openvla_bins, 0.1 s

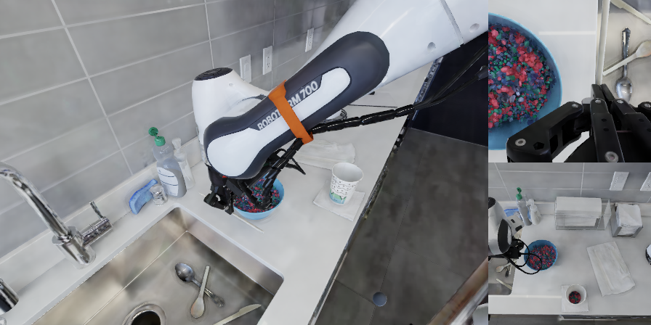R -39 120 611, 5 80 60, -63 49 -60, 4. Camera 584, -4 -77 -63

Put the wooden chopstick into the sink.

124 139 125 128 127 127 1
